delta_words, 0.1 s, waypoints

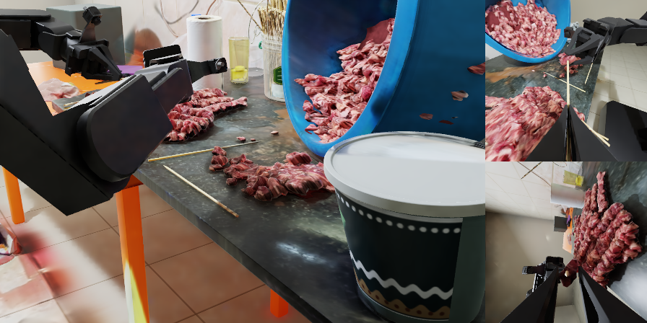R -151 233 1008, -23 16 96, 19 97 -12, 30. L -257 253 1077, 81 35 -48, -51 0 -86, 3. Camera 389, 0 38 92, 100 0 0

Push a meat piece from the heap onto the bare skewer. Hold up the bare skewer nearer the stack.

R right 1 tipaway 0 open 2 L right 0 ccw 1 close 3
